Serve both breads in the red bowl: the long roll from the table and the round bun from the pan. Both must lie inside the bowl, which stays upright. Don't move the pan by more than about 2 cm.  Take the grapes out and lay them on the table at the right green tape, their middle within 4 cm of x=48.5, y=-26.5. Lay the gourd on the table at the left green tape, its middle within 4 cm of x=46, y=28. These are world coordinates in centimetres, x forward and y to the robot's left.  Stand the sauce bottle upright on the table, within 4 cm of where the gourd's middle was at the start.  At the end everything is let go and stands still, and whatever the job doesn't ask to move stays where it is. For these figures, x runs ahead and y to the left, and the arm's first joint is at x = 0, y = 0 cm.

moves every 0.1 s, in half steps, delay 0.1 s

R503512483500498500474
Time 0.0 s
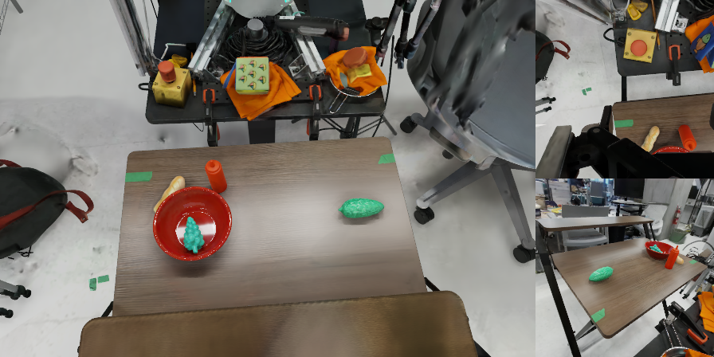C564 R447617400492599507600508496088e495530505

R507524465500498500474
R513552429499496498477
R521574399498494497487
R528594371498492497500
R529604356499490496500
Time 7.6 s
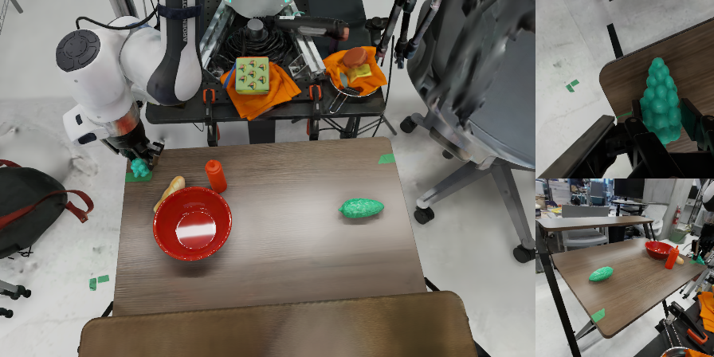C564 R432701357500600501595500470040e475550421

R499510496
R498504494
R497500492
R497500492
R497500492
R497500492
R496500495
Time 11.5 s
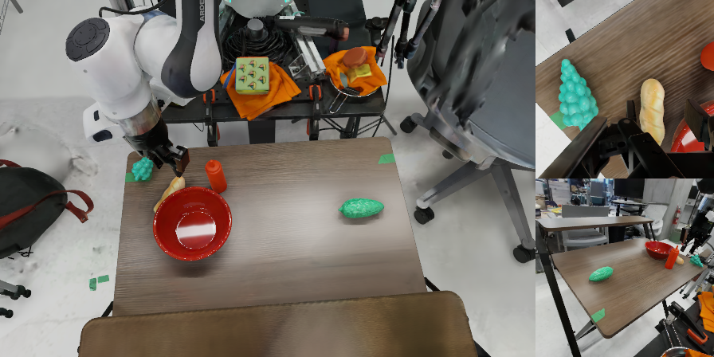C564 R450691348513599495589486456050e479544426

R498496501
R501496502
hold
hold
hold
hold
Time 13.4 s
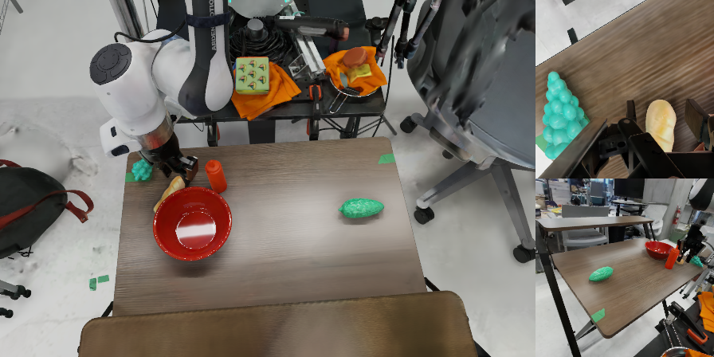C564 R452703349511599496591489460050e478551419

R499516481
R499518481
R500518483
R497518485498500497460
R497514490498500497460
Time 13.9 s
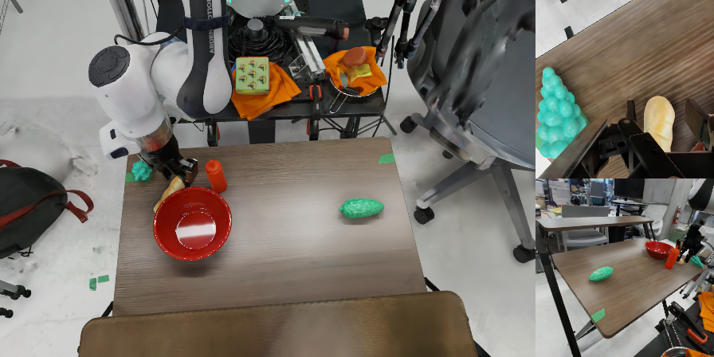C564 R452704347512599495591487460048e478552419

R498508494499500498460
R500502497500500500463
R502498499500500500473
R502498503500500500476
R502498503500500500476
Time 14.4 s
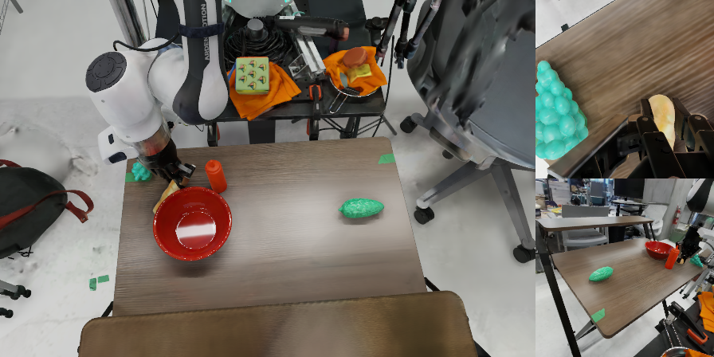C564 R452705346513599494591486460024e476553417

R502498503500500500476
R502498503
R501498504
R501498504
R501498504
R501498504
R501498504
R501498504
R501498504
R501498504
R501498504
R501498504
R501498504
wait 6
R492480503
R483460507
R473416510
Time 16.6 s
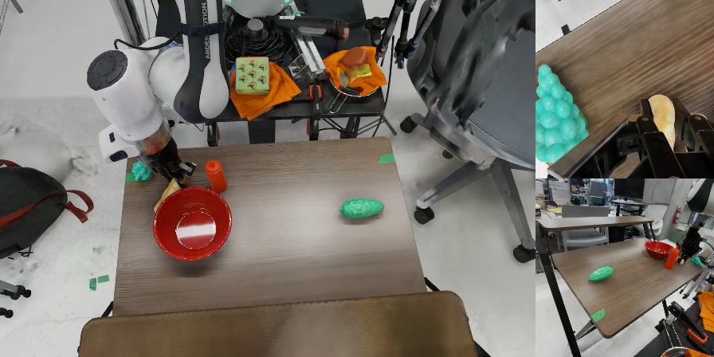C564 R452705347513599494591486460024e477553418

R466376515502502499490
R499362486503506498490
R534360455504512499490
R580404423506518501490
R608450400507522503490
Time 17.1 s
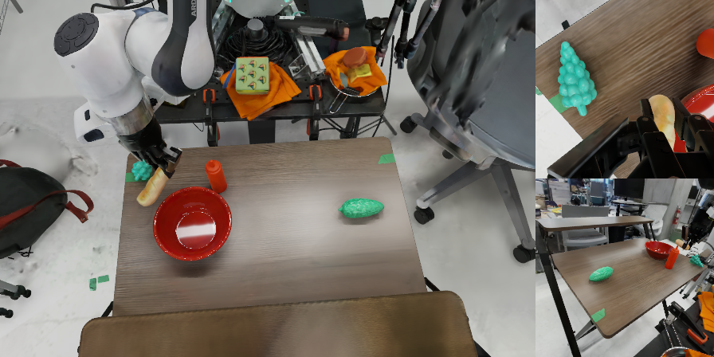C564 R450685343514599492589484457024e479544426

R607494398507522503490
R590524403508522504490
R555542423508518504490
R529552437508512504490
R506550456506508505490
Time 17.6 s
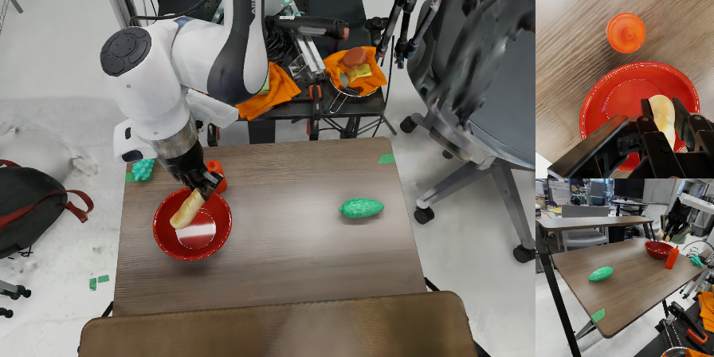C564 R470680329514599490583483447024e487544424

R494544467506506505490
R491530474504504505490
R492520476504502505490
R492512479
R492510479
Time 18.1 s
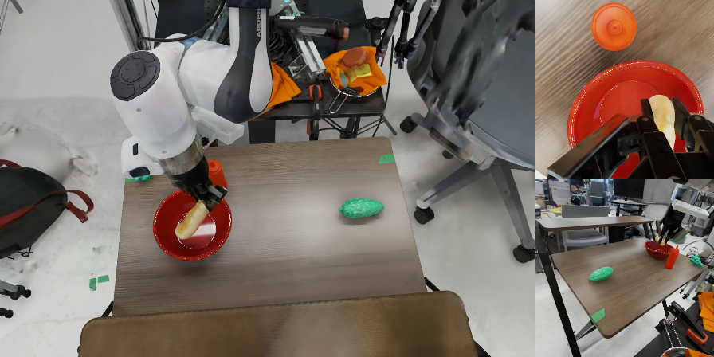C564 R472686326514599492582484445024e488549419

R493510480
R493510483
R495512486
R497510492
R498506497
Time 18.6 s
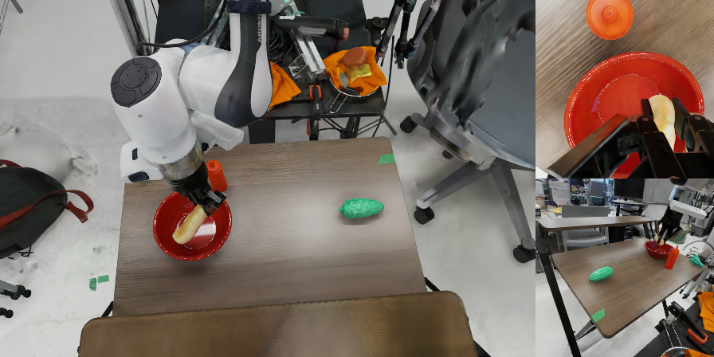C564 R471687324512599492582485445024e487550418

hold
R500496503
R500494503
R501496504
R501496504
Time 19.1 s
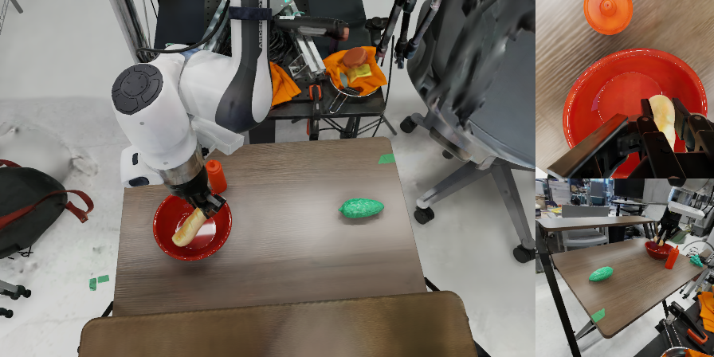C564 R470688323511599493582487444024e488551417

R502496503
R502496503
R502496503
R501496504
R501496504
R501496504
R501496504
R501496504
R501498504
R501498504
R501500504
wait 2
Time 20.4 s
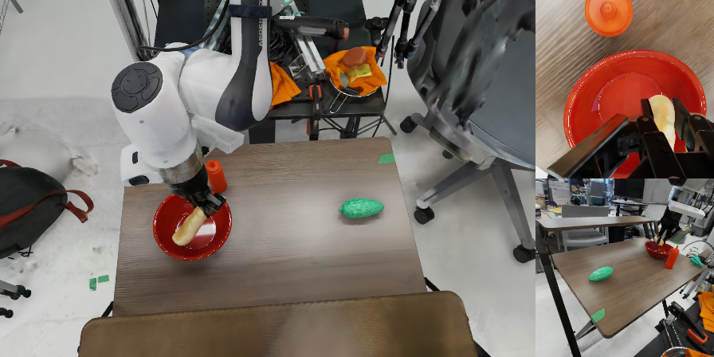C564 R471687323512599493582487444024e488551417

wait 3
R499516498
R499530498
R500548497
R500564493
R499570488
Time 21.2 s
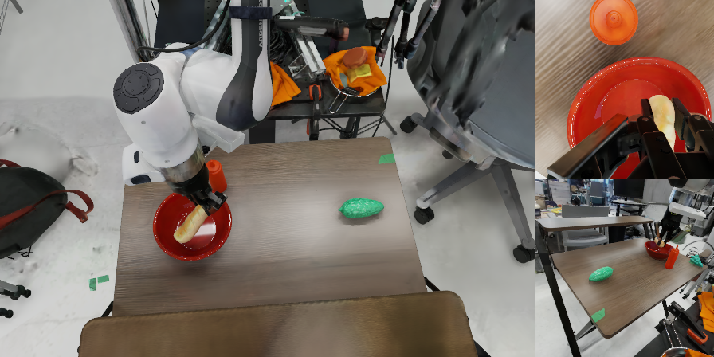C564 R471689325512599495582487444024e488551417

R498572484
R499562481494500499490
R496552478493502497490
R497540475493502497490
R496534474493500497490
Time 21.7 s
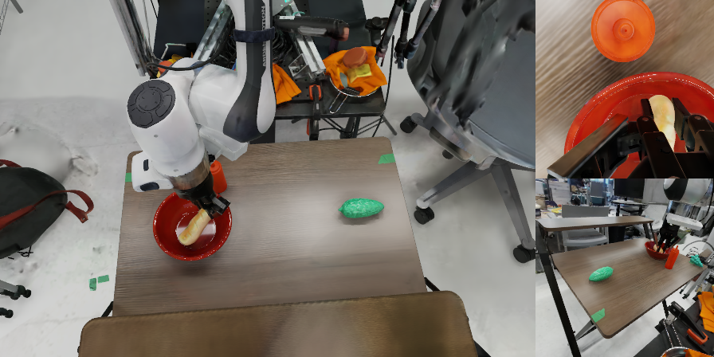C564 R471698327510599496582489444024e488555414

R497526472493500497490
R497522472493500497490
R498520474493500497490
R498518474495500496490
R498518474495500496490
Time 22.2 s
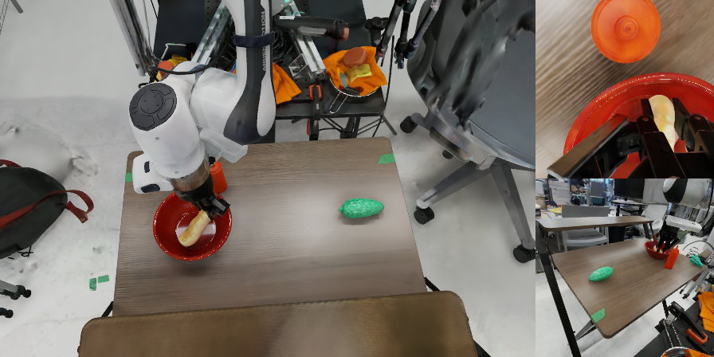C564 R471700327510599495582489444024e488556413

R499518478495500496490
R497514485496500498514
R499508491497500500513
R500502497499500498513
R503496500500500500506
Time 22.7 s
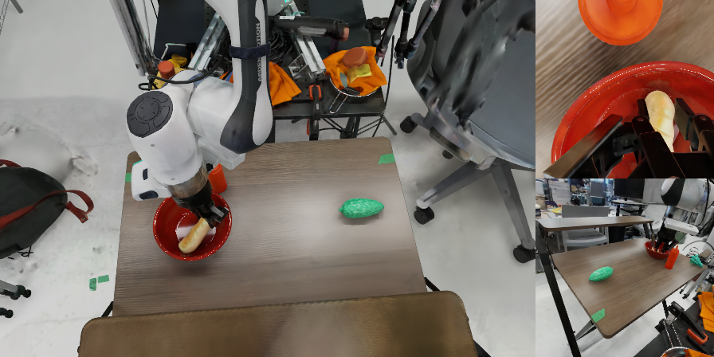C564 R470703324511599493582486444034e486559411

R503494500
R502496503
R501496504
R502496506
R502496506
R502496506
R502496506
R502496506
R502496506
R502496506
R502496506
R499496506
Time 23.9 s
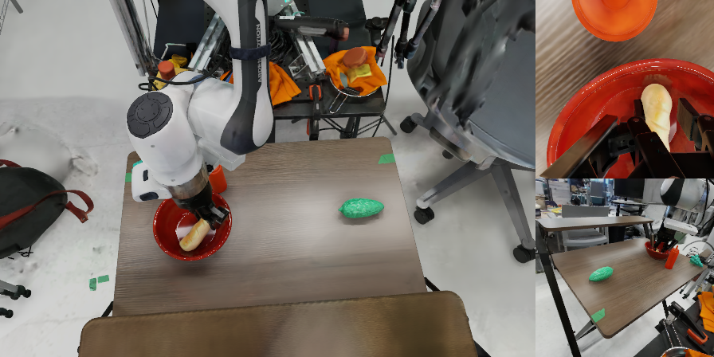C564 R471702323512599492582486445037e486559411

R499498506
R498498504
R498498504
hold
hold
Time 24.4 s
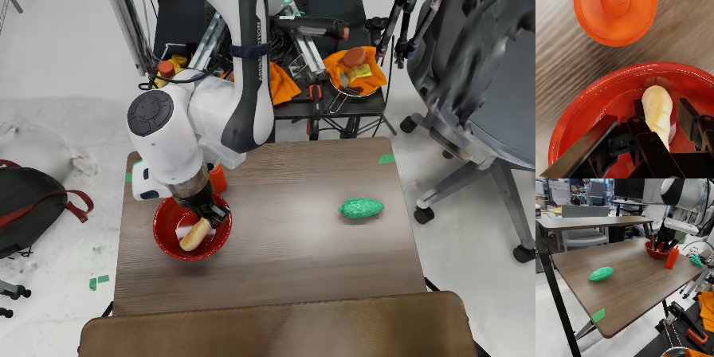C564 R471702323512599492582486445037e487559411

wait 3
R502480499
R502458499
R521416502500502500531
R541382505500504500531
R584376511501514502528
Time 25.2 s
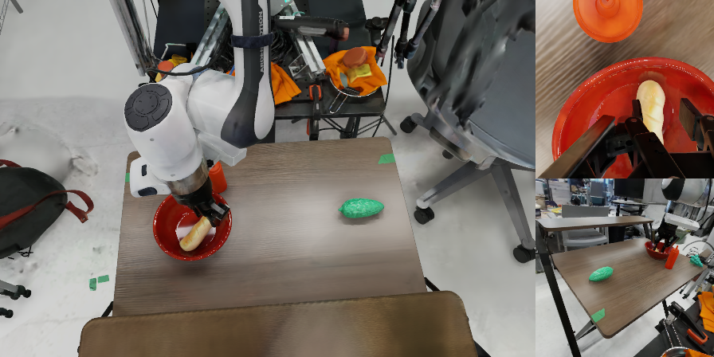C564 R472696323511599493581487444045e488555414

R622384518502522503519
R652420526504536505509
R669454528505546506500
R669490528507556507500
R665510524507562507500
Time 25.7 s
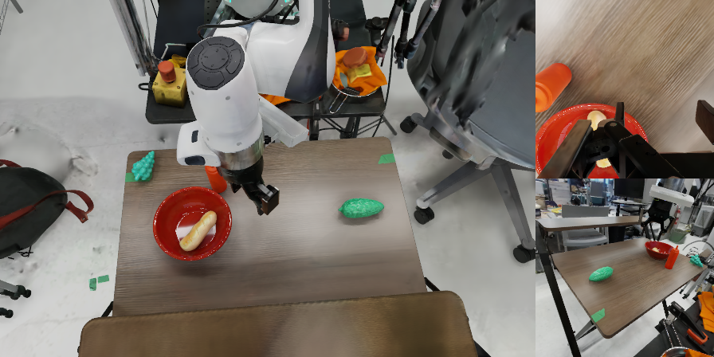C564 R497678325508599493569489428068e500544424

R658524517507566507500
R656530511507568507500
R652538506507566507500
R652542499509562509500
R638546489507554507500
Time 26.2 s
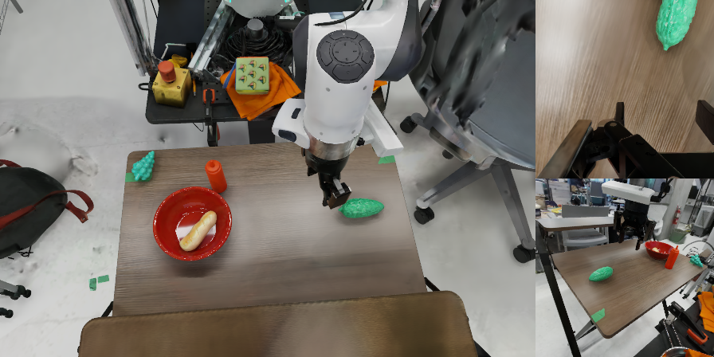C564 R527679331504600497537495407068e513544428

R623546482506546505500
R592544478504532505500
R570542477502520503500
R546536474501510502500
R531532475
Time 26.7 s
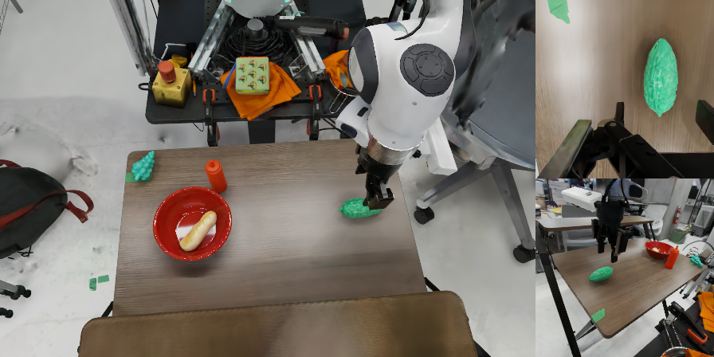C564 R551685334500600500510500401068e525550427

R520526476
R514522478
R512518482
R512516482
R511514485
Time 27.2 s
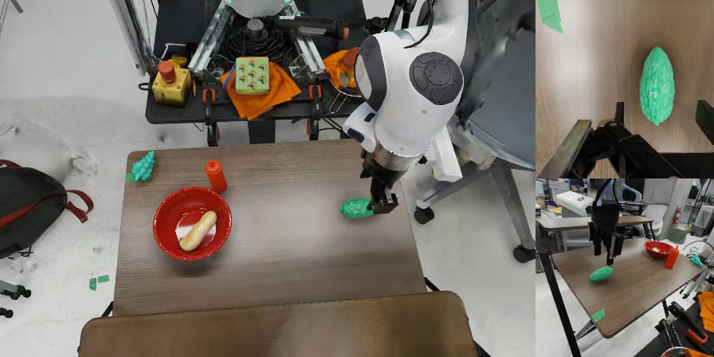C564 R553687333499600500509500400068e527553425

R507512490
R505506494
hold
hold
R498496501
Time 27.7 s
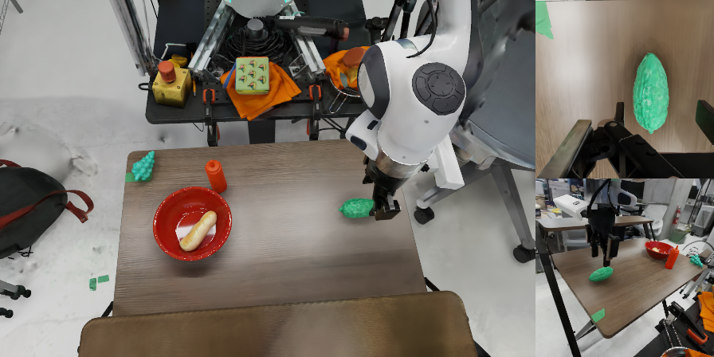C564 R554689331499600500508500400068e528555424

R497496502
R497498502
R498498504
R499498506
R501498504
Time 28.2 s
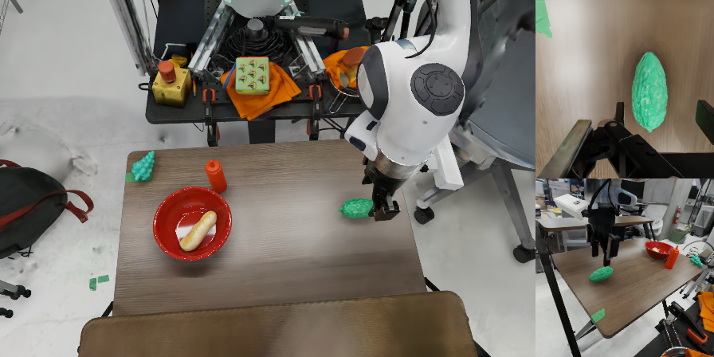C564 R554689330500600500508500400068e528555423

R501498504
R501498504
R501498504
R501498504
R501498504
R501496504
R500496503
R498496504
R498498504
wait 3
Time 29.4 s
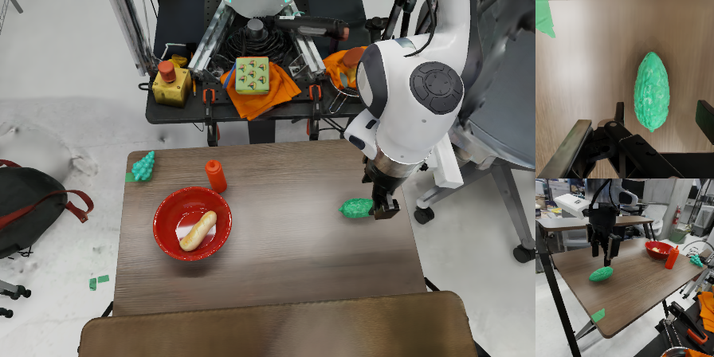C564 R554689331500600501509501400068e528555424

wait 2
R496520498500498500500
R492542499500494500500
R490564497498494501500
R491584491497494500500
R495582486496496501500
R498574484
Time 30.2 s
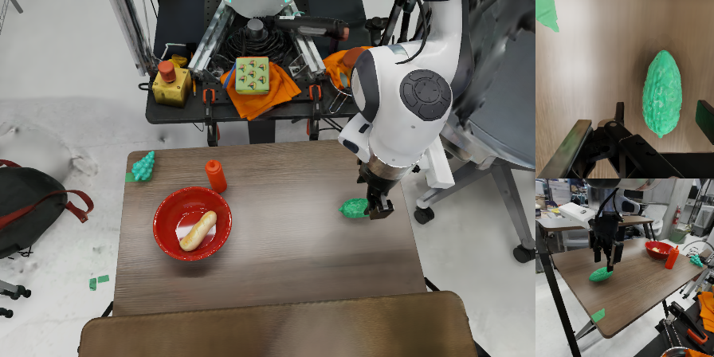C564 R552695333501600502512502401068e528556422

R502556482
R505540479
R505528476
R506520474
R506518474
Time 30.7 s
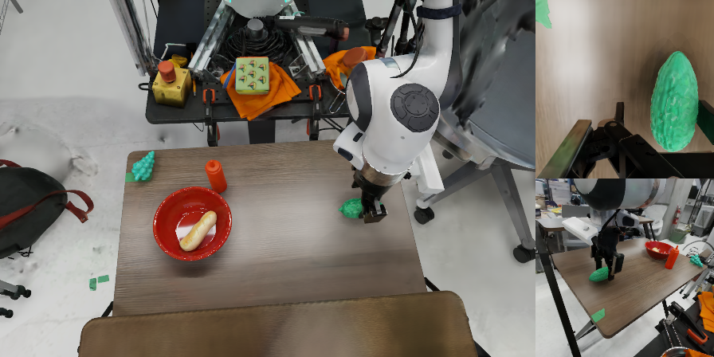C564 R552702334500600502512502401068e529560420

R505518476
R505518476
R506518478
R503518480497498500460
R502514486497500500460
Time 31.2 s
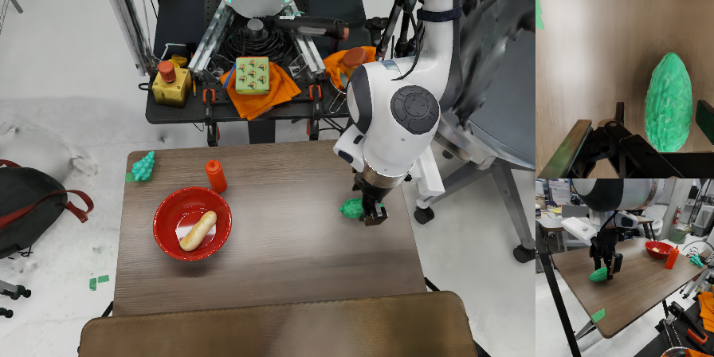C564 R552702333500600501512501401066e529561419

R501508492498500501460
R500502497500500500460
R502498499500500500460
R500496503500500500460
R500496503500500500460
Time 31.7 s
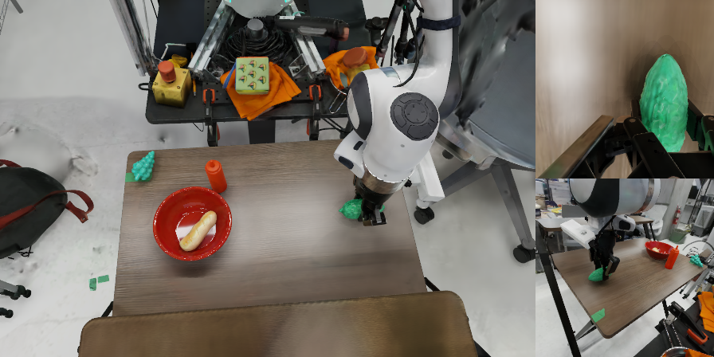C564 R552704331500600500513500401042e530563418

R500496503500500500460
R500496503
R500496503
R500496503
R500496503
R500496503
R500496503
R500496503
R500496503
R498496504
R500496503
R498498504
R498498504
R498500504
R498500504
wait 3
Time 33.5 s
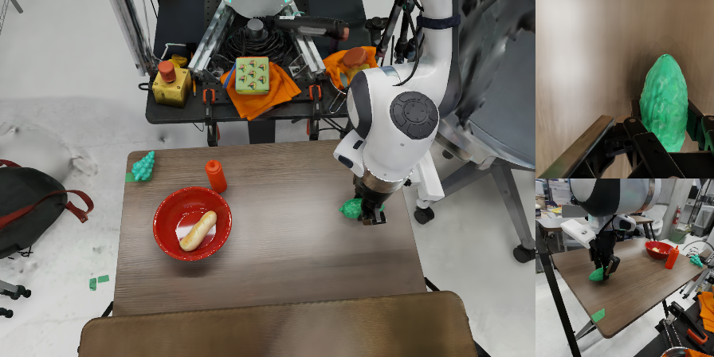C564 R552704331500600500512500401042e529562418

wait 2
R502480503
R503460508
R515440538500494500490
R523426570501490502490
R533440607502462503490
R538456631501434504490
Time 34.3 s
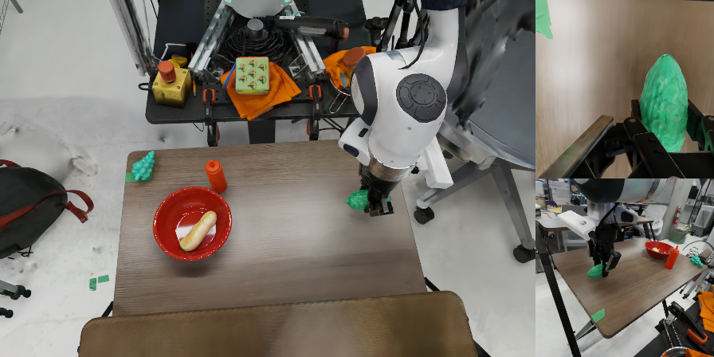C564 R556697335502600499516499401042e528557422

R536488639501408504490
R533512634500392503490
R521534604500398503490
R509548570497408502490
R499546536498440501490
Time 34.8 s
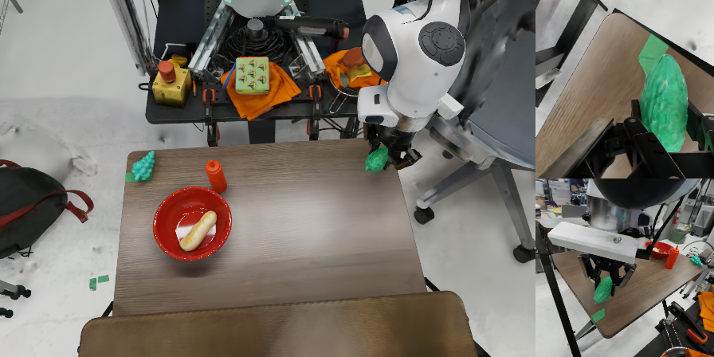C564 R564697359501600501567500426042e527548431

R493542510498466501490
R493534493498484501490
R494530485498492501490
R497526482
R498522484
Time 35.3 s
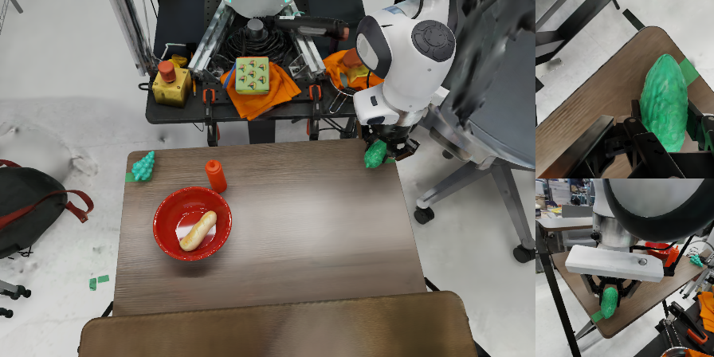C564 R564701364501600501580500440042e528549430

R500518483
R500516483
R500516483
R500516483
R500514483
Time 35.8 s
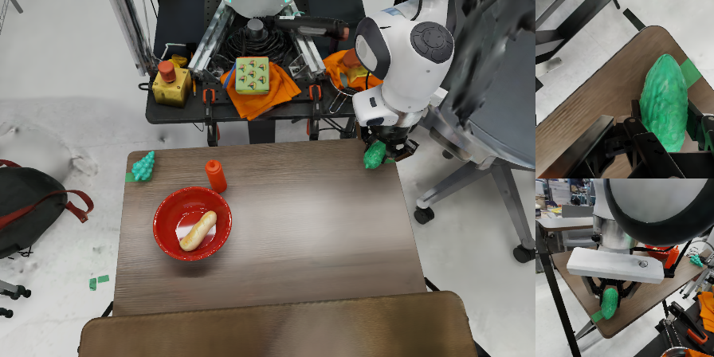C564 R564702364501600501581500441042e528549429

R502512486
R503508490498500501524
R504504495500500500524
R503500500500502500524
R501498502500502500517
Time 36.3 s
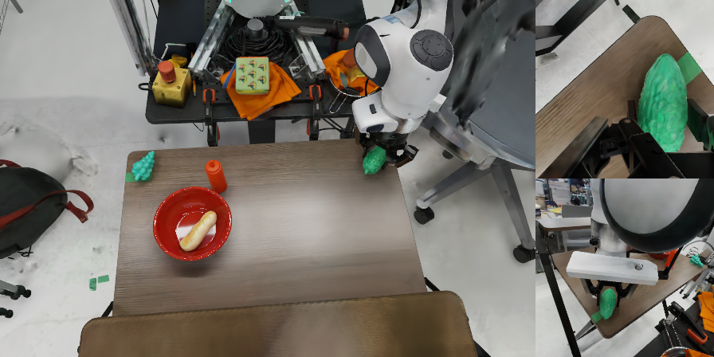C564 R564704362500600500581500442049e528551427

R500496503500502500508
R498496504
R498496504
R498496504
R498496504
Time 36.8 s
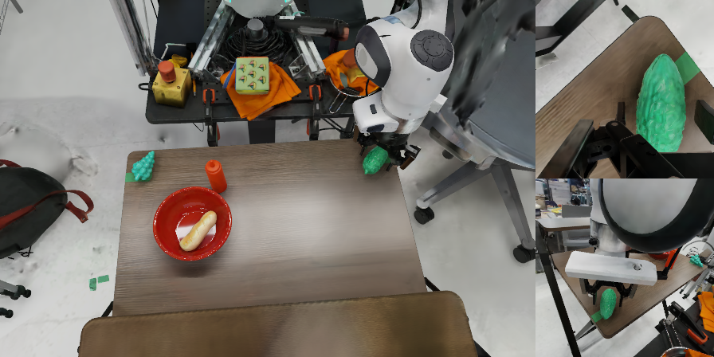C564 R564704362500600500581500441066e528551427

R498496504
R498496504
R498496504
R498496504
R498496504
R498496504
R500496503
R500496503
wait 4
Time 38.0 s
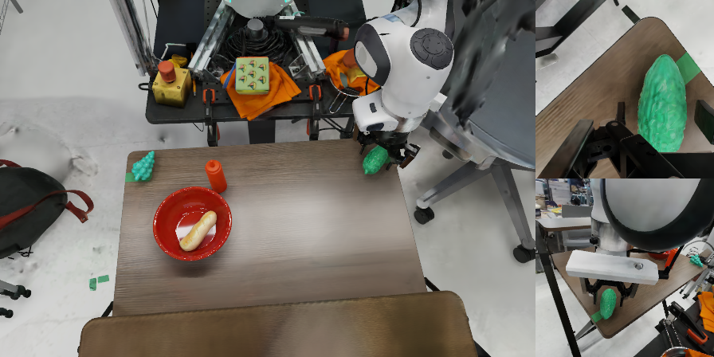C564 R564703362500600500581500441066e528550428

hold
R501480504
R500456507
R497424544502496499511
R494398581504492499511
R489400631514474495508
R486410668523456491500
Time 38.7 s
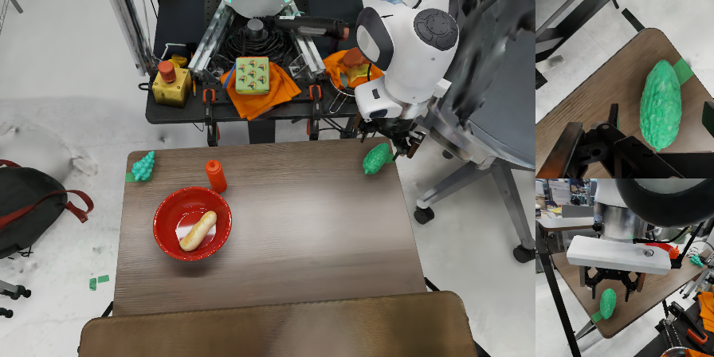C564 R565695367501600500582499443077e524544434

R480434690533434488500
R474454696543420484500
R472468690547412486500
R478478684551408488500
R484484665546416492500
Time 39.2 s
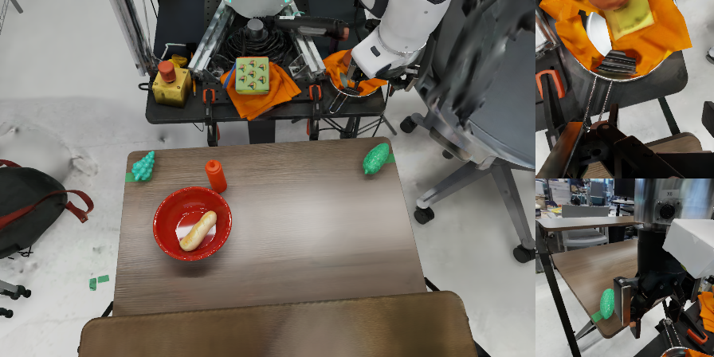C564 R561685402500597524599504485077e515533447

R492488646543426494500
R498494613531448495500
R501498586522464496500
R501500556514480495500
R503502538509490496500
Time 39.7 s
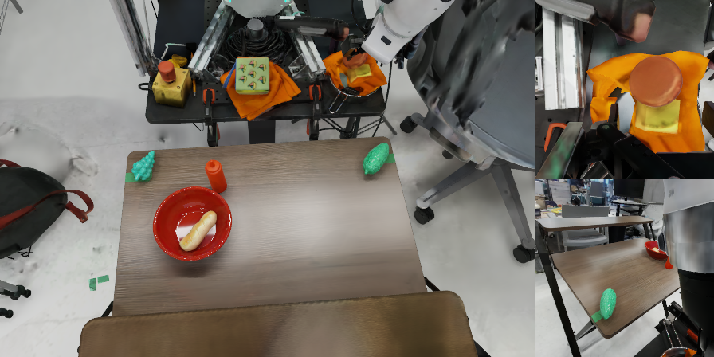C564 R558685426487590542597503524077e515532451

R507498520506496495500
R511496509504498495500
R515494504504498495500
R515494504503500493500
R517494503503500493500
R517494503504500495500
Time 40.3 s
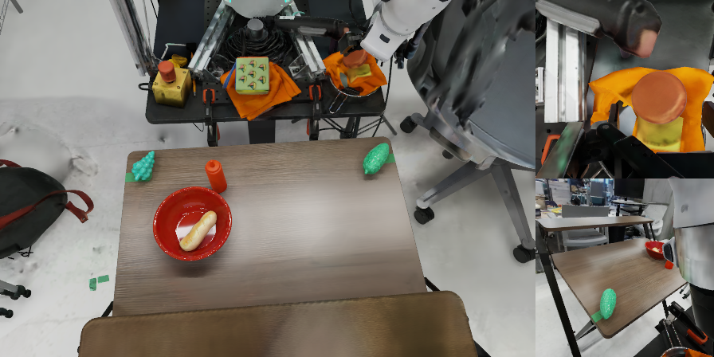C564 R557686429486589543596503527077e515532451

R514494502
R511494502
R509496499
R506498498
hold
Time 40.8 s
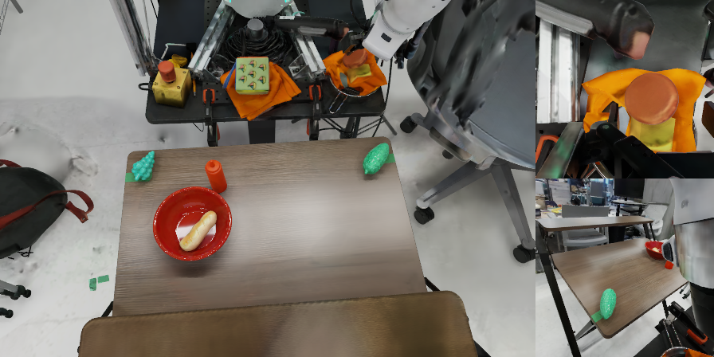C564 R559685430488589544596500527077e515532451

hold
hold
hold
hold
hold
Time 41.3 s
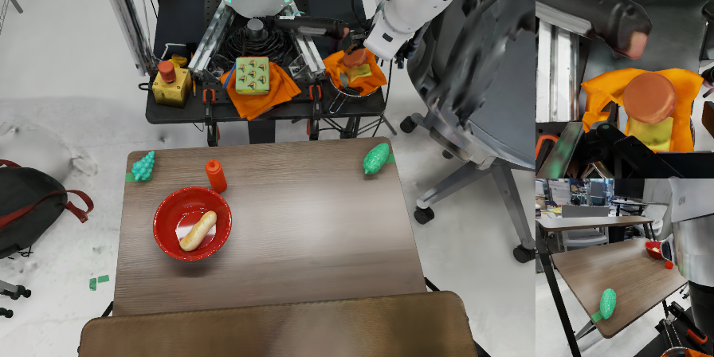C564 R559685430488589544596500527077e515532451

R495522504
R493542510
R491564519
R490582524
R490578524
R494566522
R496548515
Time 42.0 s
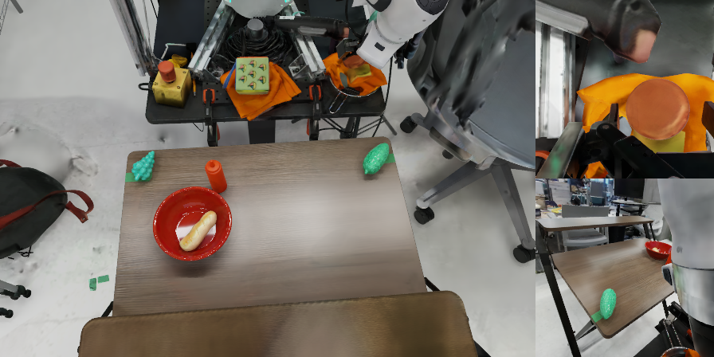C564 R557694433487588546596501527077e519535446

R500534510
R502522506495498496500
R502516503495498496500
R502512503
R501510502
